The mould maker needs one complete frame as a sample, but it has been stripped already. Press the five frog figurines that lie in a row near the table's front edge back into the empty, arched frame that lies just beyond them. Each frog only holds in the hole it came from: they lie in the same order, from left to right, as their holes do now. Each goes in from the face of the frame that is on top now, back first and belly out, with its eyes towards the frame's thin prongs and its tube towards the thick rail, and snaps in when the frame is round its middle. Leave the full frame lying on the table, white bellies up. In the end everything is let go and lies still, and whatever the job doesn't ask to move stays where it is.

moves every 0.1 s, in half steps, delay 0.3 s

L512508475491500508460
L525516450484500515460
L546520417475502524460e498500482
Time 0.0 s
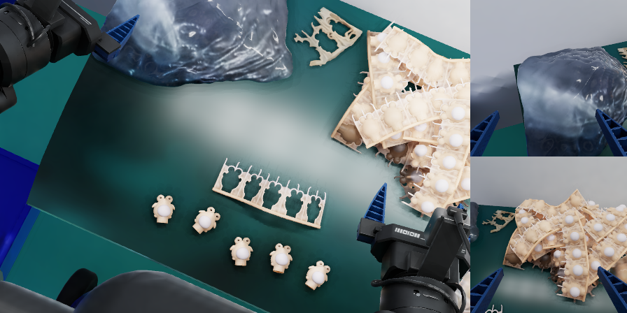C581 R564723270522556580596501473101e567668153 L455727344552559562578497437101e416691236

L553528395466502532471e497500492
L557528388464506536483
L560524391466504535494
L564522393464504533500e377430673
L558526392464508536500e376368765
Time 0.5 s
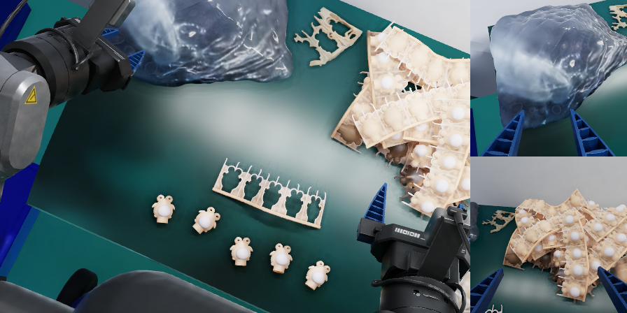C581 R564723270522556580596501473101e567668153 L462734325537581546579500438045e416690237

L540540373455508549500e461324797
L522552356448506563500e562328764
L499554364449502572500e639356698
L500546385452500573500e681396620
L523532408459504558500e686444545
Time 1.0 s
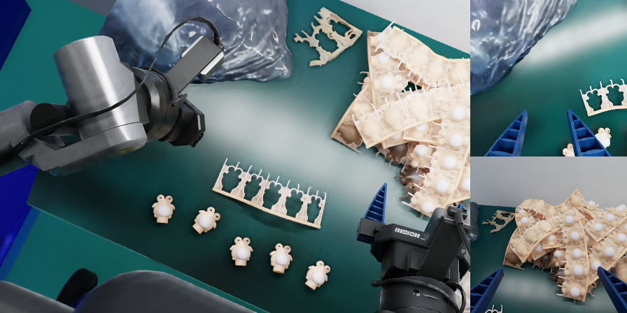C581 R564723270522556580596501473101e567668153 L484738298522596516575494434042e411678267

L543526416463504542500
L530526437473502528500
L516522458482500517500
L503512483491500508500e536494488
L501504494e516492499
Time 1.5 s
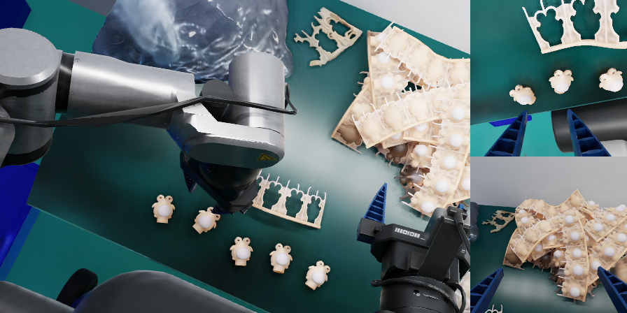C581 R564723270522556580596501473101e567668153 L489748269474593475574503432042e446661288

hold
hold
hold
hold
hold
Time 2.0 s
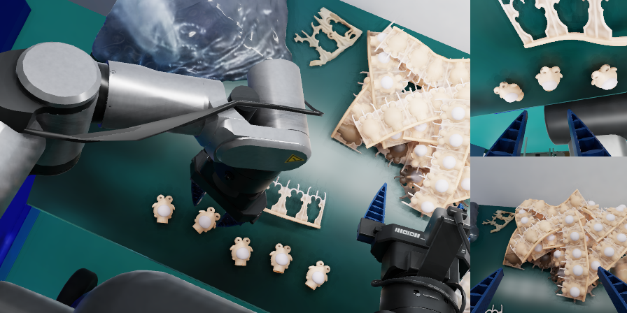C581 R564723270522556580596501473101e567668153 L490751266469590470573503432042e453661285

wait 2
L498508497514504486500
L493514493527506472500
L480522484537510461500
L479530483544512454500e365578462
L484532479528512467500e391588438
L489534483516502480500e429564444
L492532491504500492500
L497530499
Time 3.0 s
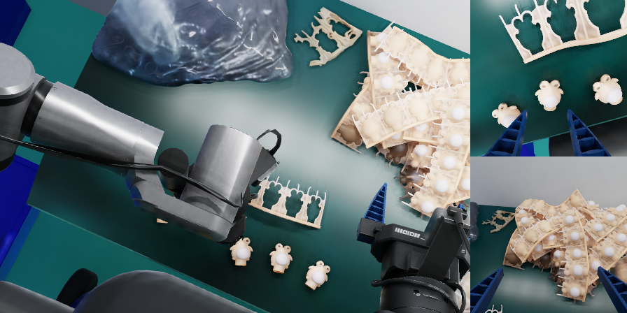C581 R564723270522556580596501473101e567668153 L489755265493600498569503427042e436666287

L498526504e491524472
L499520498e491526468
L498512497
L498504501
hold
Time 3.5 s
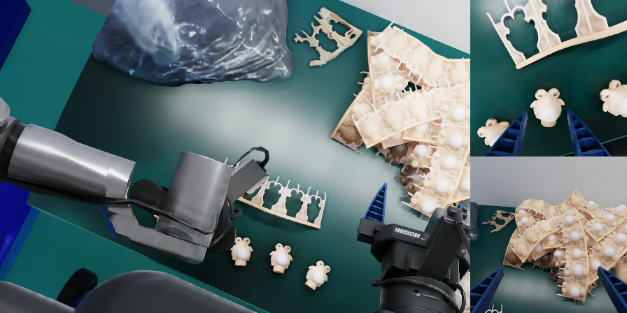C581 R564723270522556580596501473101e567668153 L488763263502600504568502426042e427676277

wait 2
L501500502502498499500
L502502503
hold
Le496508491
Le496508491
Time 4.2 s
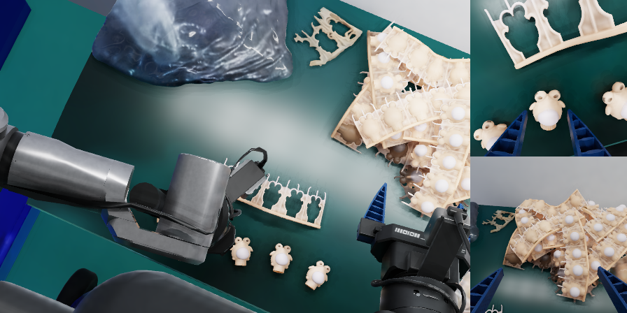C581 R564723270522556580596501473101e567668153 L488764263502600505569502427042e426678275

hold
hold
hold
L498500501502500499460
L498500501502500499460
